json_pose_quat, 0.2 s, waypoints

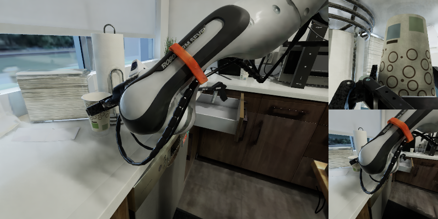R 832 152 99, 88 7 -47, -9 100 -1, 77. Camera 416 469 309, 44 -80 -40, -87 -49 3
{"arm": {"position": [0.832, 0.152, 0.099], "rotation": [0.516, -0.039, 0.855, 0.020], "gripper": 0.077}}

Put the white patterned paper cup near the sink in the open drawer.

{"arm": {"position": [0.820, 0.152, 0.110], "rotation": [0.499, -0.039, 0.865, 0.020]}}
